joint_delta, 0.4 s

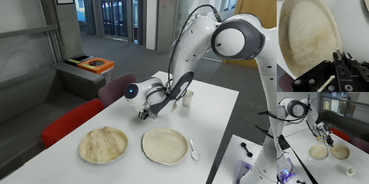R joints 1 28 0 -118 -62 136 42, 589 -98 90, 11 -63 -77, -13 76 -64, 6. Camera 131 591 727, 53 -67 -51, -78 -62 0

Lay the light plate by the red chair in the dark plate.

R502499503505507484497494
